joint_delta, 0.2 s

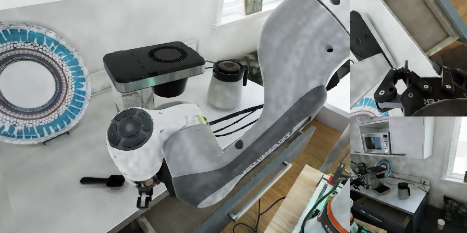R joints -2 5 43 -134 -33 136 23, 425 292 263, 24 -22 -95, -63 71 -32, 70. Camera 127 490 810, 54 -54 -64, -71 -70 0

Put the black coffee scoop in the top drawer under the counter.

R505571488584511463515499
